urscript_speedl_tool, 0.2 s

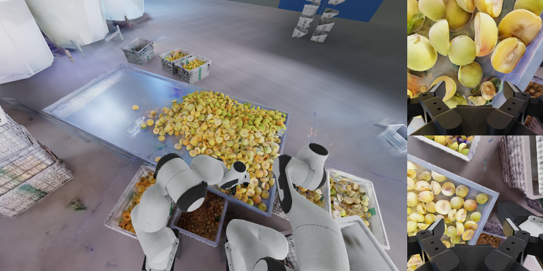R 455 828 363, -1 100 0, -5 0 -100, 85. L 219 1084 455, 3 100 9, -3 9 -100, 85. Camera 1545, 2 76 64, 100 -2 0

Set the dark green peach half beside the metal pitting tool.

speedl(in_tool([0.000, 0.000, 0.000, 0.00, 0.00, 0.00]), a=5) # right
rq_move(0) # right
speedl(in_tool([0.004, -0.001, -0.001, 0.00, 0.00, 0.03]), a=5) # left
rq_move(1) # left
